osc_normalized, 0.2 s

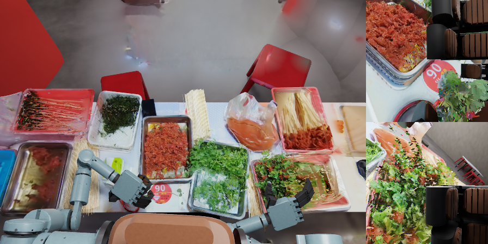R 273 -417 229, 78 -1 -63, -2 100 -3, 124, tips -77 -50 122, -115 -189 105, -91 -202 100, -14 -82 62, 6 -92 53. L 245 170 110, 44 -13 -89, -23 -97 3, 51, tips -72 74 108, -82 138 115, -56 143 112, -12 82 61, 8 92 53. Camera 16 -19 1273, 45 1 -89, 5 -100 1

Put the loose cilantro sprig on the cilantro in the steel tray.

[0.000, 0.000, 0.000, 0.000, 0.000, 0.000, -0.73, 0.000, 0.000, 0.000, 0.000, 0.000, 0.000, 0.000, 0.000, 0.000, 0.000, 0.000, 0.000, 0.000, 0.000, 0.000, 0.001, -0.003, 0.014, -0.007, -0.005, -0.002, 0.34, 0.000, 0.000, 0.000, 0.000, 0.000, 0.000, 0.000, 0.000, 0.000, 0.000, 0.000, 0.000, 0.000, 0.000, 0.000]
